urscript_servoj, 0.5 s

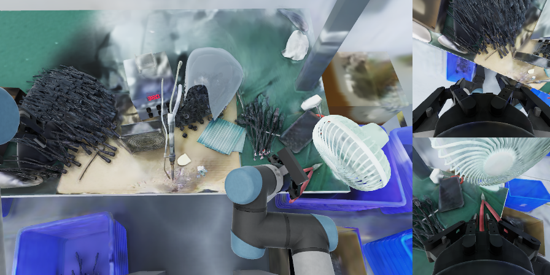R joints -184 -116 132 -131 -129 53, 358 -298 23, 29 -65 -70, -91 -40 0, 21. L joints -179 -97 68 -52 -94 -24, 354 369 232, -16 -8 -98, 42 -91 0, 85. Camera 142 -37 748, 42 0 -91, -1 -100 0
servoj([-3.2137, -2.0286, 2.3056, -2.2851, -2.2493, 0.9232]) # right
rq_move(193) # right
servoj([-3.1320, -1.6861, 1.1786, -0.9045, -1.6455, -0.4213]) # left
rq_move(0) # left

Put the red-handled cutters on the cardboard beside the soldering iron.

servoj([-3.1518, -2.0378, 2.2581, -2.1812, -2.2744, 0.9970]) # right
rq_move(255) # right
